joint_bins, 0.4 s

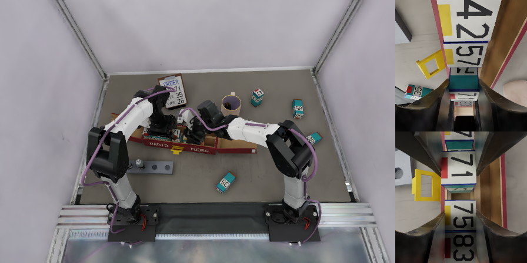R joints 45 111 74 -6 -27 -24, 307 89 87, 13 79 -60, 99 -17 0, 35. L joints -18 103 81 -65 5 -100, 316 152 105, 2 -9 -100, 99 -15 3, 36. Camera -157 10 965, 49 4 -87, 0 -100 -5

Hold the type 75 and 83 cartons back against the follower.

128 128 128 128 128 128 68 128 129 123 133 128 129 66
